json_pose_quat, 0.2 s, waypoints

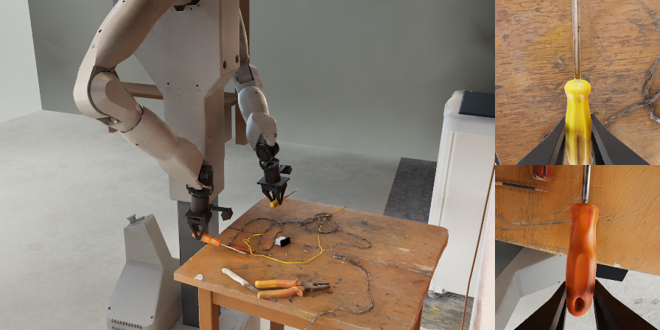R 124 -277 61, -6 0 -100, 11 -99 -1, 24. L 292 55 62, 14 14 -98, 96 -26 10, 23. Base. Camera 778 -1748 886, -30 89 -34, 95 32 0
{"right": {"position": [0.124, -0.277, 0.061], "rotation": [0.003, -0.998, -0.057, 0.029], "gripper": 0.024}, "left": {"position": [0.292, 0.055, 0.062], "rotation": [0.012, -0.787, -0.609, -0.101], "gripper": 0.023}, "base": [0.000, 0.000, 0.000]}

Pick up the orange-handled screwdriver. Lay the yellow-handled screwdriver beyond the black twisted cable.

{"right": {"position": [0.115, -0.281, 0.081], "rotation": [-0.001, -0.997, -0.055, 0.053], "gripper": 0.000}, "left": {"rotation": [0.012, -0.786, -0.609, -0.107], "gripper": 0.000}, "base": [0.000, -0.001, 0.000]}
